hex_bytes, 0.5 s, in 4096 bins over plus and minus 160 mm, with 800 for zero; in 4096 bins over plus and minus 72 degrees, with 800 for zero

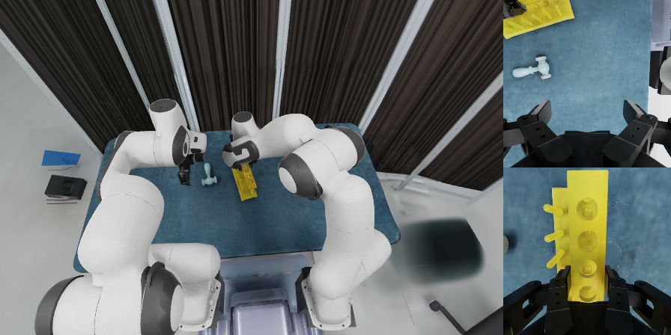R -48 1020 696, 0 100 0, 96 0 29, 36. L -240 803 521, 0 100 -1, 2 -1 -100, 85. Camera 1118, -2 83 56, 100 2 0

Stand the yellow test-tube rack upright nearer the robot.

678944503800800800FEF800800800800800800005
